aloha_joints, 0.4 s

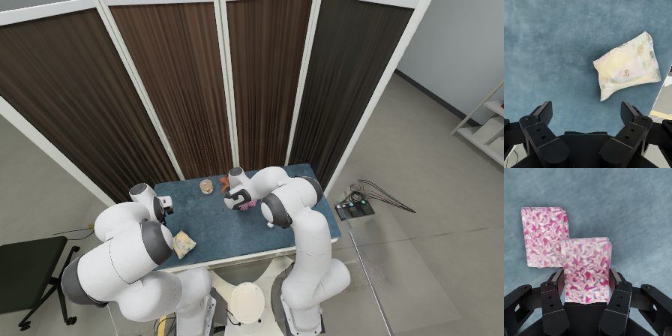R joints 18 28 11 -120 -11 147 99, 509 29 55, 0 -2 -100, -95 31 0, 54. L joints 17 -10 10 -154 3 145 48, 359 436 154, -1 1 -100, -93 -36 0, 85. Camera -124 -23 1151, 65 -3 -76, -6 -100 -1
[0.299, -0.168, 0.180, -2.696, 0.059, 2.528, 0.844, 1.00, 0.306, 0.495, 0.192, -2.092, -0.184, 2.559, 1.730, 0.63]

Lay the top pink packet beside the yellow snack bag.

[0.299, -0.168, 0.180, -2.696, 0.059, 2.528, 0.844, 0.99, 0.493, 0.400, 0.244, -2.222, -0.177, 2.597, 1.975, 0.53]
